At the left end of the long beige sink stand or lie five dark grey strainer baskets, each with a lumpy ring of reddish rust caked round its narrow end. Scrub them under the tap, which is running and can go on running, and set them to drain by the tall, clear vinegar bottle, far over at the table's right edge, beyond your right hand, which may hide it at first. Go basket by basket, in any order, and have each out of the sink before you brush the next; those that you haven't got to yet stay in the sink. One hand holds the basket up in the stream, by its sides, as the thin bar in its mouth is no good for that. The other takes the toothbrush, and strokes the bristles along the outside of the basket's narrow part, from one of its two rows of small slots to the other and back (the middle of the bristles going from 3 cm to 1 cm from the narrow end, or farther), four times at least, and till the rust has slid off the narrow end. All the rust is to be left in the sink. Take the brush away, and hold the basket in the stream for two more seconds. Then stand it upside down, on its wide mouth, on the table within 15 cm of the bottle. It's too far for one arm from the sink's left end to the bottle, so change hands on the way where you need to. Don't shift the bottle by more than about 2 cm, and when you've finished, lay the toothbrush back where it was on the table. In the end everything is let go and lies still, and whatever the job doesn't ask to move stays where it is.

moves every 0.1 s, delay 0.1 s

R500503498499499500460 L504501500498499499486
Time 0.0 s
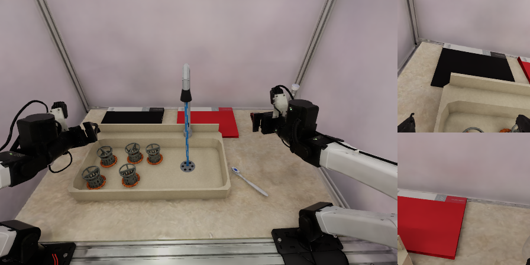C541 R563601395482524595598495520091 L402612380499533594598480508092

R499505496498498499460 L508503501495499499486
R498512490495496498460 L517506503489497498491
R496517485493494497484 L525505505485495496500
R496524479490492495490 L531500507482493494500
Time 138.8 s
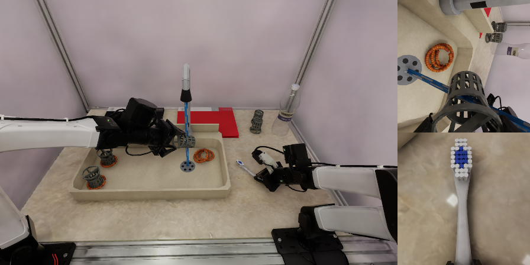C541 R561658365453574549572500569012 L488618373567558547547418533058

R501502498
R501502498
R501502498
R501502498
R501502498
R501502498
R501502498
R501502498
R500502498
R500502498
R500502498499501500517
R501502498499501500517
R501502499499501500515
R502500502
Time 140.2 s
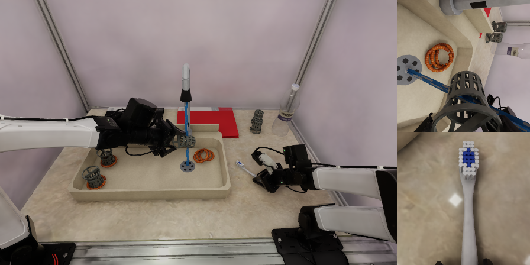C541 R561659364452574548571501570028 L488618373567558547547418533058

R502500502
R502500502
R502492502 L501499500
R502484502 L502499501501501499490
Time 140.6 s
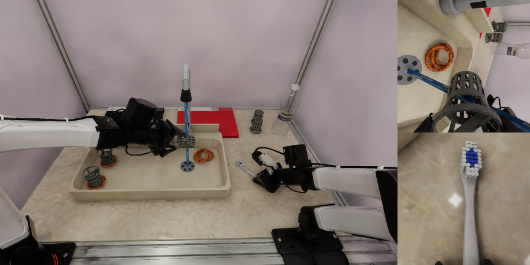C541 R561659364452574548571501570028 L488618373567558547547418533058

R500470503499501500500 L503498501502501497490
R497455506499501502500 L505497502503502495490
R495453511501501504500 L505497502503501494490
R490453512499502509500 L507497503505502492490
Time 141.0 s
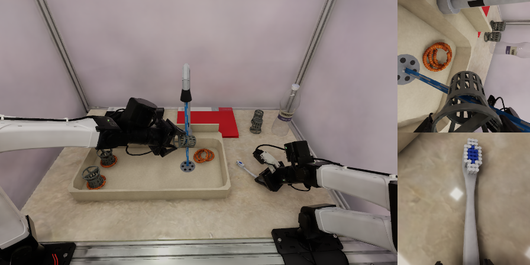C541 R562654363454576545573503569028 L489617373568556547546417532058

R485459509494502513500 L507499503505503490490
R479459511490502519540 L509500503506503488490
R474456515489503523540 L510497504507504487490
R472457516489503526540 L512496506508504485490
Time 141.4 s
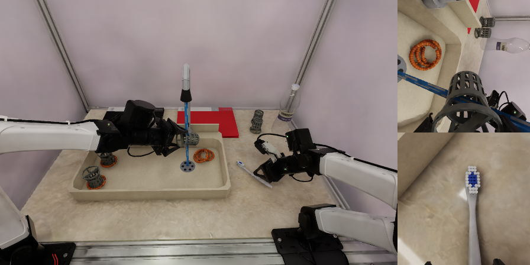C541 R560645364450577540574514566055 L491615373574548547540412527058

R471457515489504527520 L512496507509504485490
R471456516489504528514 L513499507508504485490
R470454517489504528500 L512502506508504485490
R470452517489504529500 L512502506507504485490
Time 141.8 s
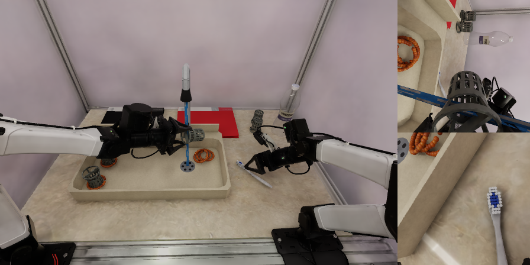C541 R553639366438572531573539557086 L495612373581534547529406518058

R471451517489504529500 L510501506508503485490
R471451517489504529500 L510499507508503485490
R471450518490504529500 L509498507508503485490
R470448519491504529500 L508498506508504484490
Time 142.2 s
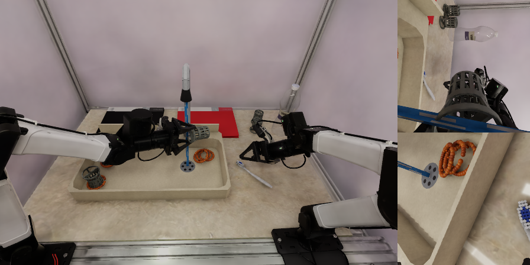C541 R547633368426562524566562542086 L500611374587520546517402511058

R470446520492503529500 L507498506508504484490
R469444520493502529500 L506499505508504485490
R469443520493502530500 L505498506508503485490
R470444519494502529500 L504497506508503485490
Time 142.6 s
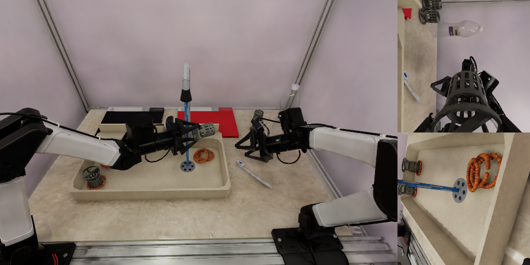C541 R541626371416550522554581524086 L504610375590505543504400503058

R473446518496502527500 L503495506508502486490
R477452514498500523500 L501494506507502488490
R481458511499500520500 L500491506506501490490
R484464508499499518500 L499489506506501491490
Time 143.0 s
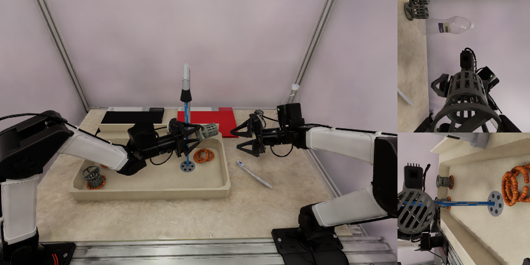C541 R534617375409535523538592512086 L506611375592495540495400499058

R486469505500498516500 L499490507505500492490
R487470505501498514500 L498494507504500493490
R488471504502497513500 L498498507503500494490
R488471503503497512500 L498499507503500495490
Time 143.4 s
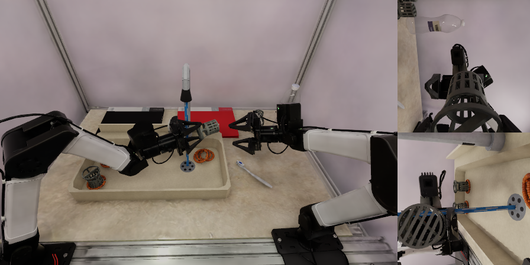C541 R532613377407526524528596503086 L507608375592488538489401496058

R489473502503497511500 L498499507503500495490
R491475501504497510500 L498499507503499496490
R493478500506497508500 L497499507502499496490
R494480500507497506500 L496501507502499497490
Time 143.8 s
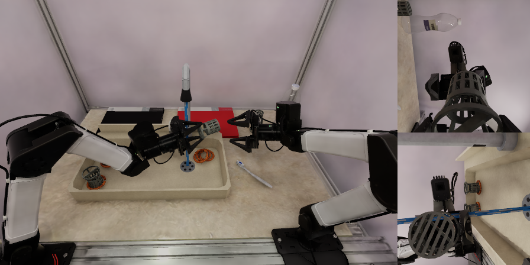C541 R530611378405521525521598499086 L507607375592485537486401495058

R495482499508496505500 L496501507502499498490
R495482499508496504500 L496502507
R496483499508496504500 L497502507
R496485499507496503500 L497501505
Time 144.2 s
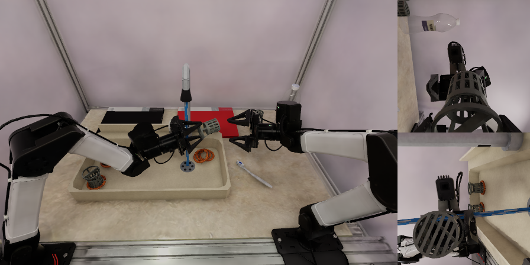C541 R529610378405519524519598499086 L507608376591484537485401494058

R497487500506497502500 L498499503
R498490500505498501500
R499492502504500501500
R500493502
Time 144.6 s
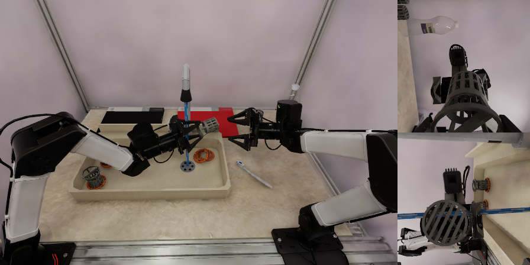C541 R528608378404516522517599503086 L506607377591483538484402493058

R500494502
R500496502
R500497502
R500498501
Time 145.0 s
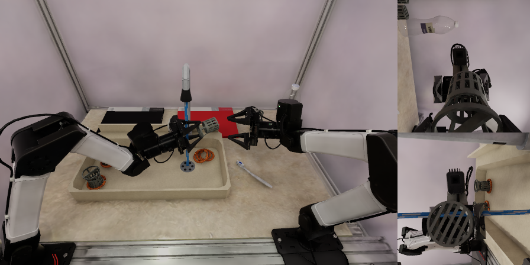C541 R528606378404515522516599505086 L506607377591482538484402493058

hold
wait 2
R491496504
R482491507
R475492509
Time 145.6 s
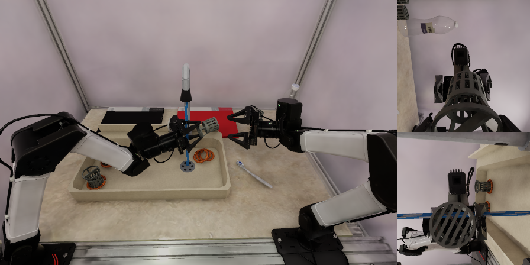C541 R527605378404515522516598506086 L506607377591482538484402493058

R474499512
R484507511497503499500
R486509511497503499500
R488506510499503500500
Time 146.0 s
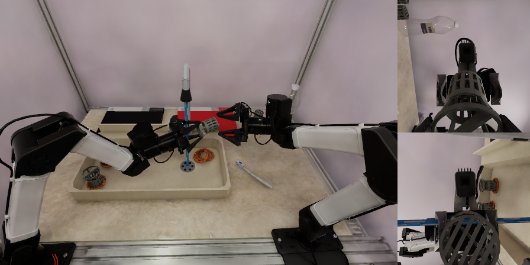C541 R519604379403515520516598506086 L506607377591482538484402493058

R488503509
R488504508
R490503508
R490503507
